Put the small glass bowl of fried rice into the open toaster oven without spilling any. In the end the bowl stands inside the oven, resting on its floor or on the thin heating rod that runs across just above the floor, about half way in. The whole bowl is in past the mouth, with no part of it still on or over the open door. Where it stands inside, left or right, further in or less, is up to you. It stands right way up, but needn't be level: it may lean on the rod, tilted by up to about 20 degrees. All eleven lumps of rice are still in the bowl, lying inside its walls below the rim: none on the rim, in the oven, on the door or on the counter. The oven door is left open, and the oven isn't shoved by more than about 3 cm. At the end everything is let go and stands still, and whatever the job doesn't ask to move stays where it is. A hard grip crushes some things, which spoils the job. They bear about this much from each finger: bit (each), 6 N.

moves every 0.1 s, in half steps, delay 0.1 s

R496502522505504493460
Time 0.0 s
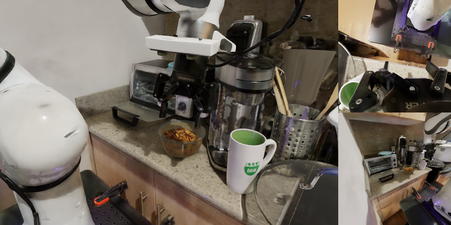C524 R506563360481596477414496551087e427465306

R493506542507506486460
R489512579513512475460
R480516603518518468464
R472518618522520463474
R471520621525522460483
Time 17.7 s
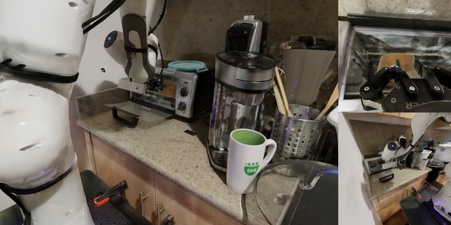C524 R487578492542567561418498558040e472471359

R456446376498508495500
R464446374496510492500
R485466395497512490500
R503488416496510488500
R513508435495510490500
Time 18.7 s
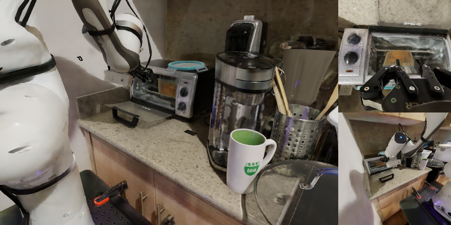C524 R480567475544567560419499559040e442461346

R496502492
R496496501
R497494503
R499496504
hold
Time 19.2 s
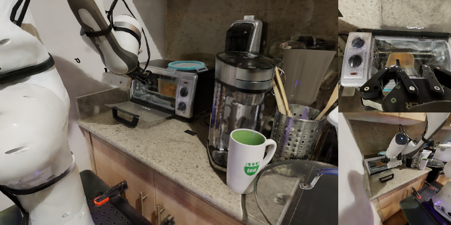C524 R479568473545567559420500560040e440461345

hold
hold
hold
hold
hold
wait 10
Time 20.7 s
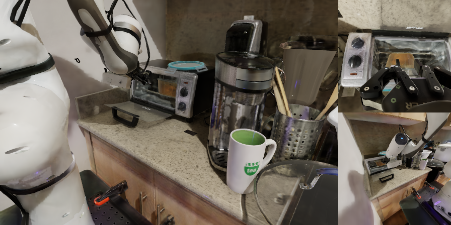C524 R479568473545567559420500561040e440461345

R503498503
R503498503
hold
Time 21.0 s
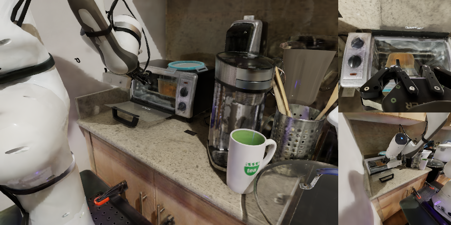C524 R479568473545567559420499560040e440461345

done
